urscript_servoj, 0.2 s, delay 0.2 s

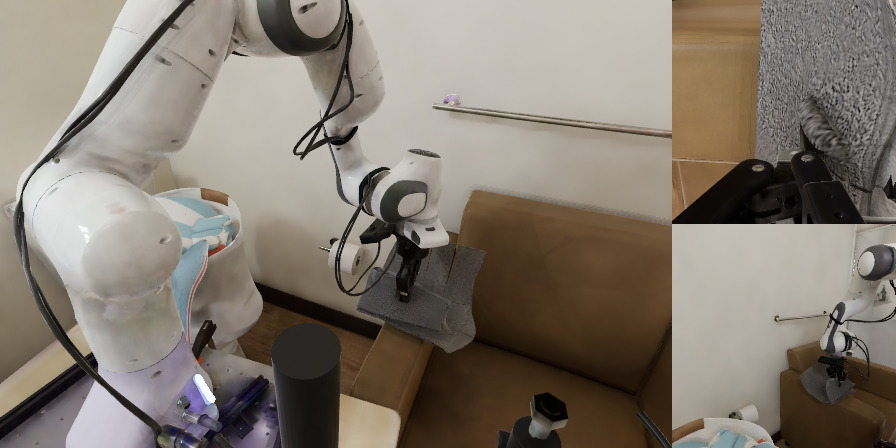R joints -24 39 -9 -120 6 153 62, 451 -309 -55, -10 1 -99, 99 -13 -10, 30. Camera -261 -374 571, 81 27 -53, 32 -95 0
servoj([-0.4121, 0.6844, -0.1535, -2.0886, 0.1046, 2.6735, 1.0896])
rq_move(168)

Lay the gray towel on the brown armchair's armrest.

servoj([-0.4066, 0.7007, -0.1607, -2.0689, 0.1171, 2.6568, 1.0754])
rq_move(255)
